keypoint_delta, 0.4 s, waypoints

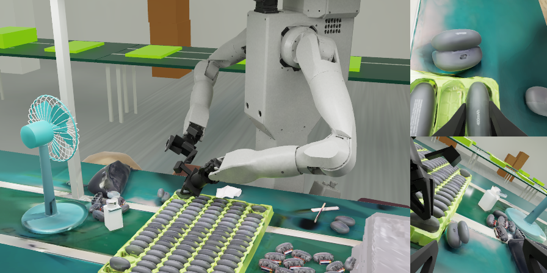R -122 750 1828, -32 8 -94, -84 -48 25, 87. L -83 838 1683, -59 65 49, 34 -35 87, 23. Camera 890, 0 34 94, 100 0 0

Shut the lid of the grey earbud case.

R500500500504502499496498501 L500496507498514483502505492
